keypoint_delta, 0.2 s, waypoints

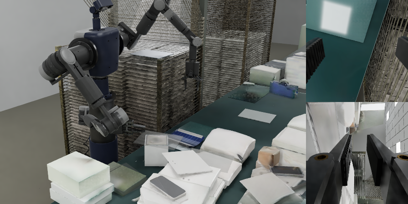R -58 768 1668, 99 6 -12, 6 -100 -3, 18. L 258 691 2124, 0 100 -2, -93 1 36, 75. Camera 951, 0 34 94, 100 0 0

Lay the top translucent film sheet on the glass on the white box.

R514492502499510497501501496 L500500500500500500500500500
